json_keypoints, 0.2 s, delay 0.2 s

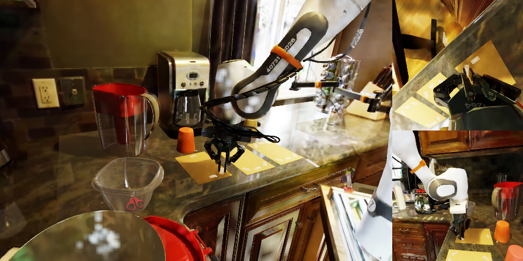R 458 -53 22, 0 0 -100, 99 13 1, 13. Camera 326 593 416, 31 -87 -37, -94 -35 4
{"arm": {"points": [457.8, -53.4, 142.0, 442.1, -55.2, 21.9, 474.6, -50.8, 22.1]}}

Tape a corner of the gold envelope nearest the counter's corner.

{"arm": {"points": [457.9, -53.3, 144.2, 432.3, -56.8, 24.3, 482.8, -49.9, 24.1]}}
